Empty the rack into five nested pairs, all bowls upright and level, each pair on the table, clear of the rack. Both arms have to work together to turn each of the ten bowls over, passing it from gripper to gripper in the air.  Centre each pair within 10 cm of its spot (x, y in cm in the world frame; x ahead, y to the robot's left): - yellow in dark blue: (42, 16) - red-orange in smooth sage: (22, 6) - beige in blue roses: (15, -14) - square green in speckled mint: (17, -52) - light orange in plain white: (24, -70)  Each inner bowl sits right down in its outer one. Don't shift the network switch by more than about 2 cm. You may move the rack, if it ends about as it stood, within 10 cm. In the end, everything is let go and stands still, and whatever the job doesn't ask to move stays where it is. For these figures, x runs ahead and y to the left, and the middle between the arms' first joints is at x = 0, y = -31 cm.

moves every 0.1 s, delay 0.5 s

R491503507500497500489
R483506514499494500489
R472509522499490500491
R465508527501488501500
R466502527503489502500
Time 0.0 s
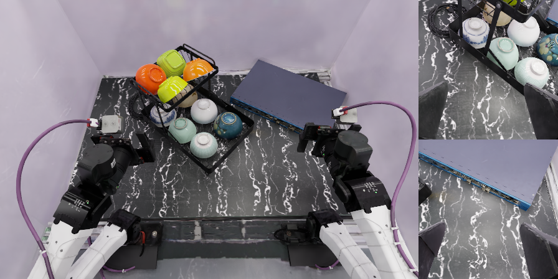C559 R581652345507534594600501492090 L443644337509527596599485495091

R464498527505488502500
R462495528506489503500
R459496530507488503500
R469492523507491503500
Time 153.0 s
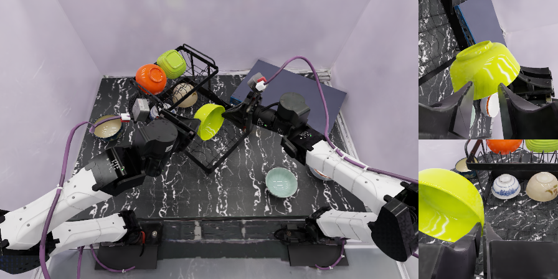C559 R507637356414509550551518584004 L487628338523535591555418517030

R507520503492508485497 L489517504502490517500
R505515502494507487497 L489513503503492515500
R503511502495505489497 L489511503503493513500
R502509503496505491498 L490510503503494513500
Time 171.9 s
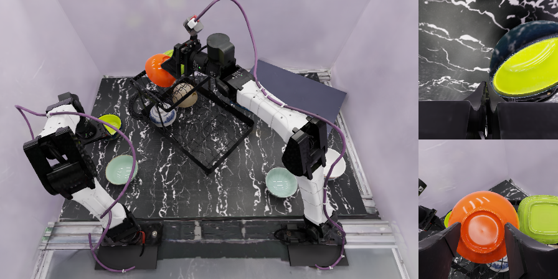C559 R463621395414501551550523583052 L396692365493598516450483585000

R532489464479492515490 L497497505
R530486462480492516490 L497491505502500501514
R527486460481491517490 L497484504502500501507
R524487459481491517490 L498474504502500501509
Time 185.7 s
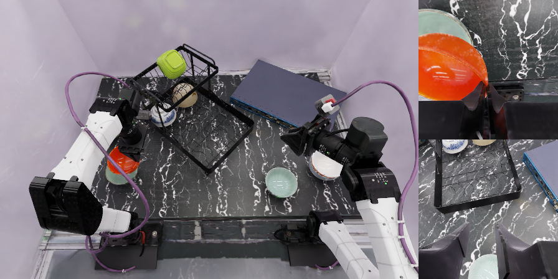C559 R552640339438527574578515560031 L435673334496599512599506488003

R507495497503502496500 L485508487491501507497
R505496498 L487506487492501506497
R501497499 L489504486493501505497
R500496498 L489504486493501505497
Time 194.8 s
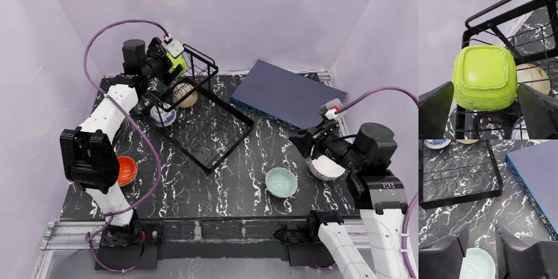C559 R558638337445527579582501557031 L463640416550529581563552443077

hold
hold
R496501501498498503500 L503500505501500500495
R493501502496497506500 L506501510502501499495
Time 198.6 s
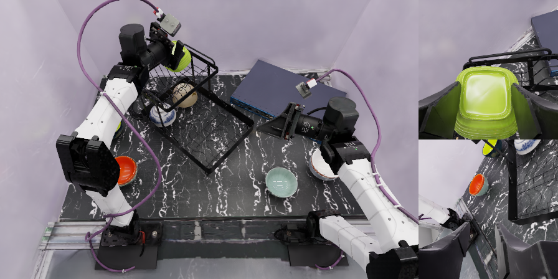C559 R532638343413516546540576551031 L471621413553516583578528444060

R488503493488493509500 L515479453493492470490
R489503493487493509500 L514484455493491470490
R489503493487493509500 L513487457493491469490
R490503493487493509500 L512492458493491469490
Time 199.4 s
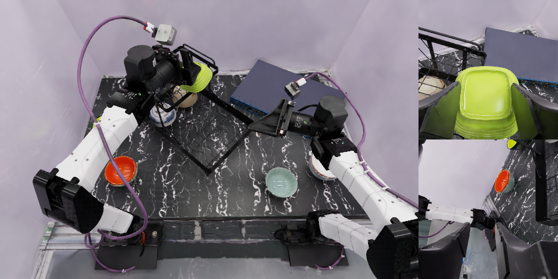C559 R526636343407508536523589539031 L484619386551513585585476452060

R491503492487493508500 L504506467494490468490
R493503492489495506500 L500499477497491474490
R494503493490495505500 L499501478497492475490
R494503493489495505500 L498502478497492474490
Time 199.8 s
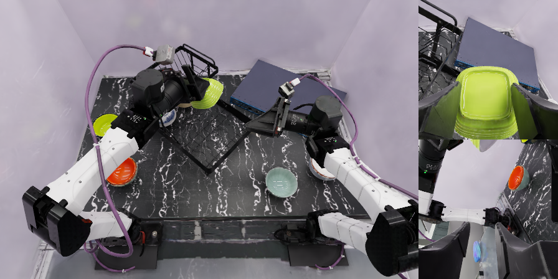C559 R523635343405504530514594532031 L490624373549512586579451462060

R494505494490495504500 L497502480498493477490
R494506494490495504500 L498503479497494477490
R495506493490495504500 L497499483498493478490
R495505493491495504500 L496501483498493478490
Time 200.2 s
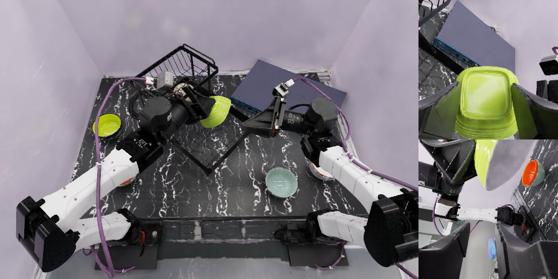C559 R521634342403499526506597524031 L495632362547511587568432472060

R496507494491496503500 L496499485499494481490
R496507494492496502500 L495497489500494483490
R497507494492497502500 L493495492501495485490
R497507495492497502500 L494494492501495486490
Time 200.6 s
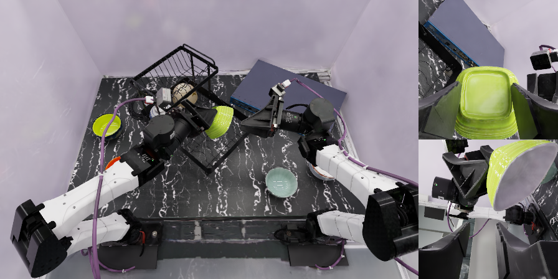C559 R519633342403496523500598519031 L496638355545511589557421480060

R497508495492497501500 L494495492501496487490
R498509496493497501500 L495494492501496488490
R498509495493497501500 L494496493501497489490
R497509495493497501500 L494497493501497489490
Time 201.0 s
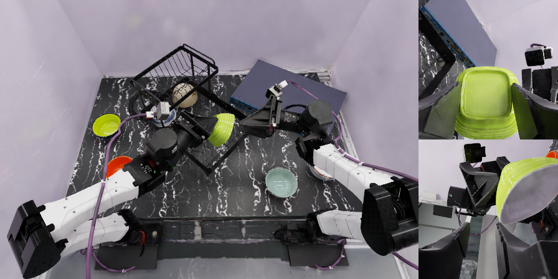C559 R518632341402493520496599514031 L497642350543510590548413486060

R497509495493498500500 L493496494502497490490
R498508496494498500500 L494494496502497492490
R499506498496499500500 L494491498503497493490
R500506498497499500500 L494490499503498494490
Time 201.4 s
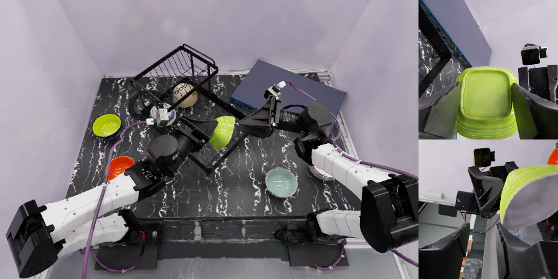C559 R517631341402491519494599512031 L497644348542509590542410489060

R500507499497499499500 L494490498503498494490
R500507499497499499500 L495491498503498495490
R500504499 L495492498503498496490
R500503500 L497495499502499497490
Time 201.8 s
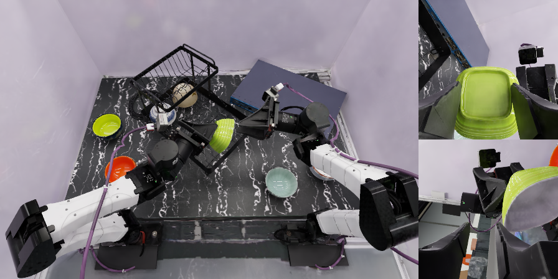C559 R517632340402491518492599508031 L497645347542508590539408491060

R500502500 L498499500
hold
hold
hold
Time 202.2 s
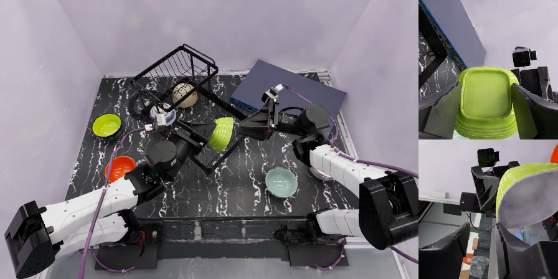C559 R517633340402491517492599507031 L496643346541505591536407490060

hold
R495504502
R491506503501500501500
R486506504501499502500
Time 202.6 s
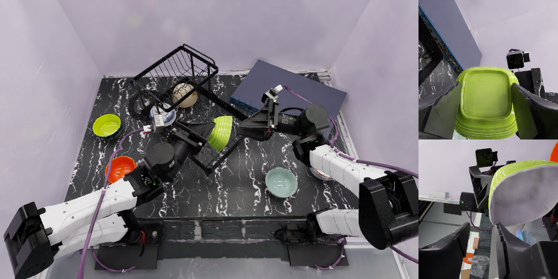C559 R517633340402492517493600506031 L496642346540503591534407488060

R485502506503500503500
R487496506504502503500
R490490506506503504500
R493486506507503504494
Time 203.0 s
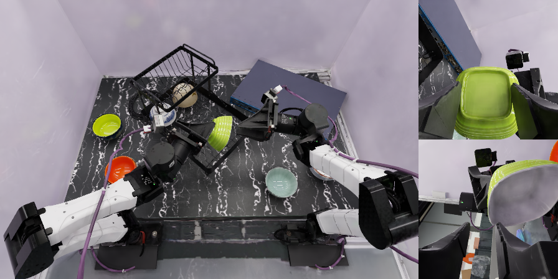C559 R516634339402492516493600505031 L496642346540503591534407488060

R495486506506503503494
R497486506506503503495
R498486506506503503500
R498486506506503503500
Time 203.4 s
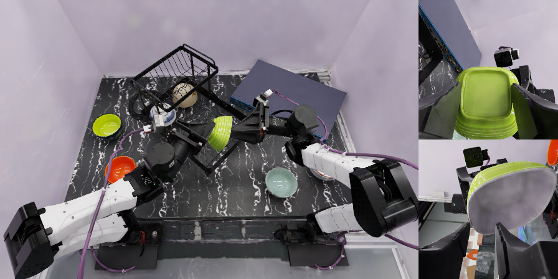C559 R512639340401494513494600500031 L496642346540503591534407488060

R498486506506503503500
R498486506506503503483
R499487505506502502483
R500489504505502502489
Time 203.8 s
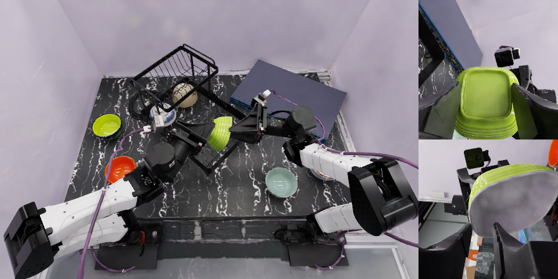C559 R511639340401493514493600501025 L496643346540504592534407489060

R500495502503501501500 L501497500
R500498501 L501498500
L501498500
L501498500
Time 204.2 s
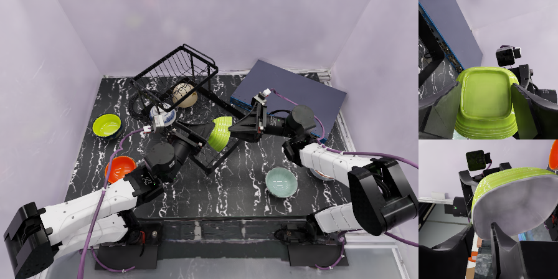C559 R510637340401492515492600503014 L496643346540504592534407489060

R500499500501500500494
R500499500500500500494
hold
hold
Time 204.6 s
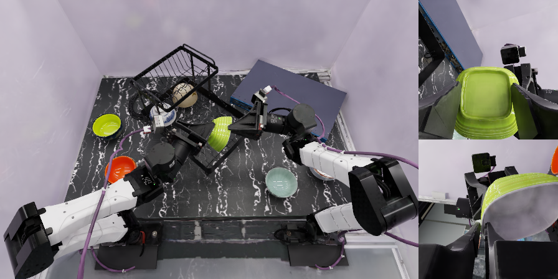C559 R510636341402490515491599505006 L496643346540504592534407489060

hold
hold
hold
hold
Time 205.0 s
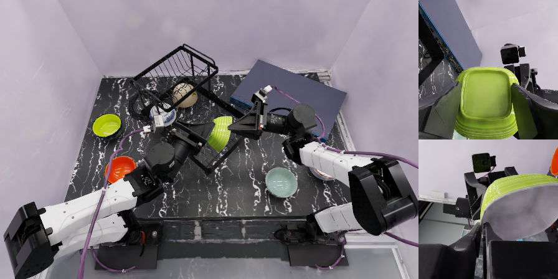C559 R510636341402490515491599507003 L496643346540503592534406489060

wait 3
L501500500500500501514
L501501500500500501514
L501501500500500501513
L499503501
L499504501
L499504501
L499504501
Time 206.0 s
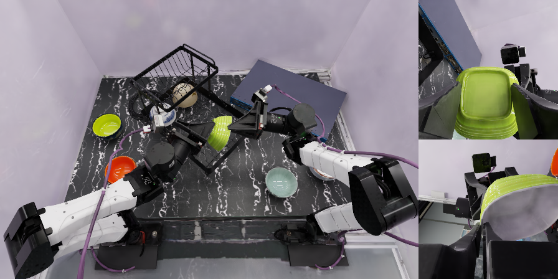C559 R510635341402490515491599507003 L496642346540503592533406489066

L498504501
L498504501
R504502499 L496503501499499501514
R507503499 L494501501499499501514
R509509496502500493498 L490500501501501504510
R510515493505499487498 L486496501503502507500
R512521489507498480498 L482493502505504510487
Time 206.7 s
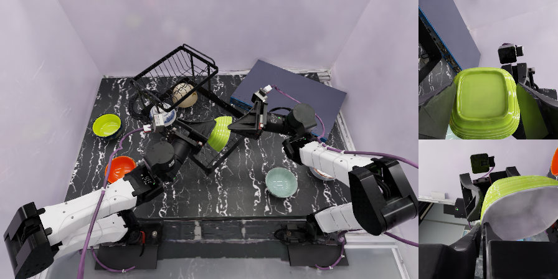C559 R510635341402490516491599506003 L496642346541503591533406488073

R511524487509497477498 L482493500505506513487
R511530485508496475498 L483495498505507515460
R511538483506496473498 L484495497505508516460
R513542481505495471498 L484497496505509517465
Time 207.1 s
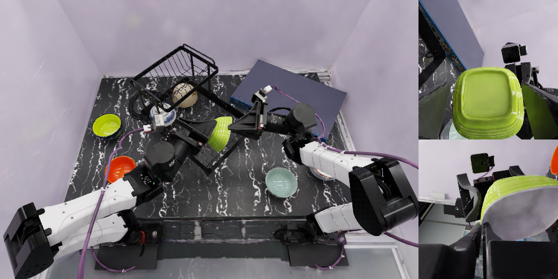C559 R510636341402492516493600505003 L495643347540505591536407489086

R514541479505495470498 L484498495505509517488
R516537476506494470498 L485499494505509517500
R518535474506493471498 L485499493506510517500
R519532472505492471498 L484498493506509517500
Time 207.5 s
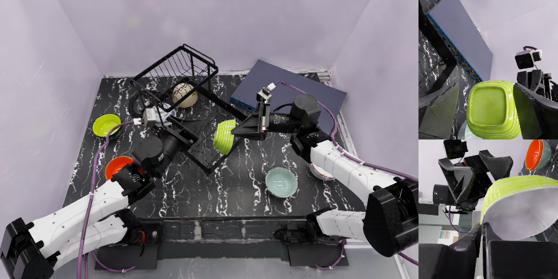C559 R513639339402509516511598514003 L488641348542505591546413484054

R521530474505492471498 L483498493506509517500
R522527475505492471498 L484497492506509516500
R524525476504492472498 L484497491506510516500
R525523477503492472498 L484498491506509516500
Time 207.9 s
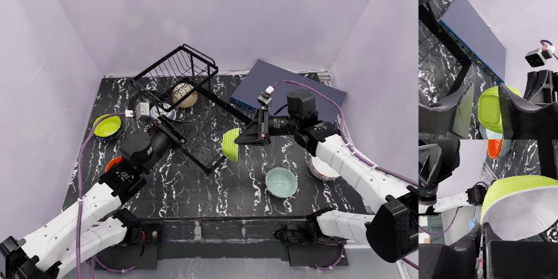C559 R516648336407535515537591519003 L482640348545509589558422478031

R527522479503492472498 L484498490506509516500
R527521480503492472498 L485498489506510516500
R528522482502492471498 L484499489506509516500
R529522483501492471498 L484499489507509516500
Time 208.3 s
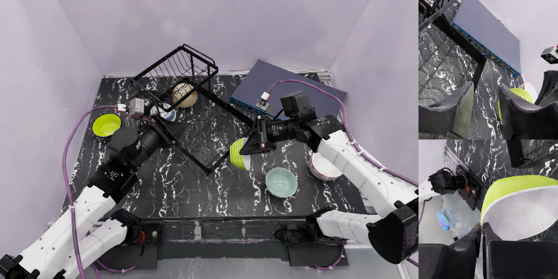C559 R521655330419558513559576526003 L475640348548512587568433471031

R529522485501492471498 L484499488507509516500
R530522486500493471498 L484499487507510516500
R530522486500493471498 L484498487507509516500
R530522487500493470498 L485499486507510516500
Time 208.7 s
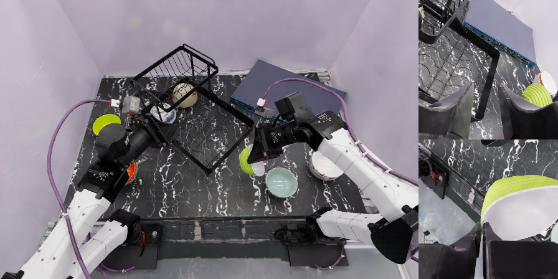C559 R527659325436576512575557534003 L469640347551516585576445465031

R530523489500493470498 L485500484507510517500
R530523490500493470498 L485500483507509517500
R530523491500493470498 L486500482507509516500
R525517493500495478498 L493500485505508511500
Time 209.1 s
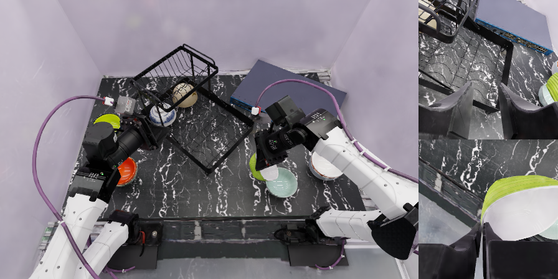C559 R534664321457590511585535540003 L462640345552519583582459459031

R524518493499495479498 L494501485504507510500
R523518493498496480498 L495500485504507509500
R523521491497496479498 L493501486503506509500
R521520490496497482498 L496499489503505507500
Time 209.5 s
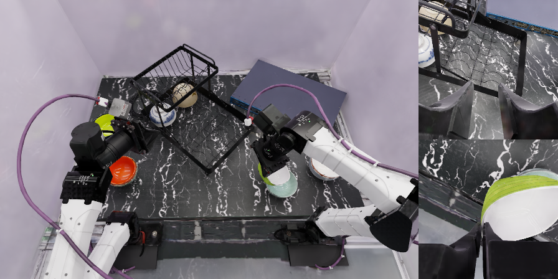C559 R540670318481598511588512547003 L456639342552523582585476453031

R521519490496498483498 L499498489503505505500
R521517490496498484498 L501499490502505504500
R520517489496498484498 L499499490502504503500
R520518489496499484498 L499498490503503503500
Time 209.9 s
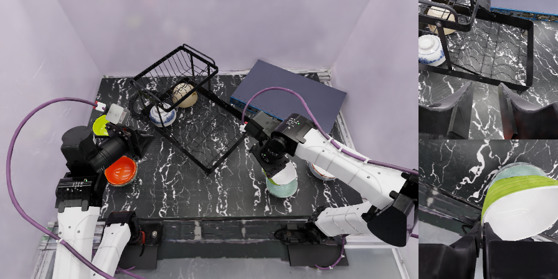C559 R543673318496599515586496551003 L452639338553524581585488448031

R520517489496499484498 L499498490503503503500
R520516490496499485498 L500497491503503503500
R518513490496500487498 L500498493501503502500
R517510490496500489498 L501498495
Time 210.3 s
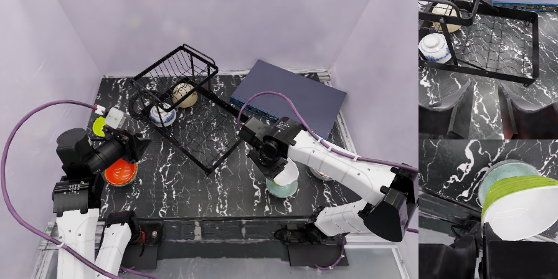C559 R546676318506599516583487554003 L451639336553526580584494446031

R515508491496501491498 L502498496
R515508491495501492498 L503498497
R515508491495501492498 L503498497
R515508491495501492498 L502498498
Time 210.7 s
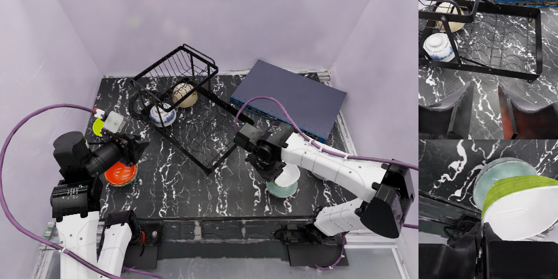C559 R547678318513598517581480555003 L449639335553526581584499445031

R513507492496501493498 L502498499
R510504494497501495498
R506501497498500497498
R503500498
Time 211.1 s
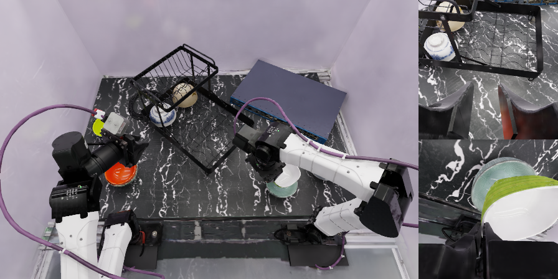C559 R547679318515597517581478555003 L449639334554527580583500444031

hold
hold
hold
hold
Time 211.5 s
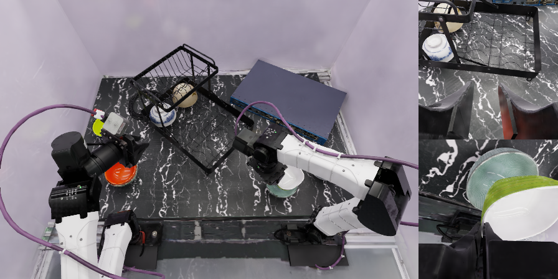C559 R550681316520597514580475555003 L450639334555526580582500443031

R498511499
R496521497499500499498
R495530498
R492534501500500500498
R490529505502500503498
R489523506503500504498
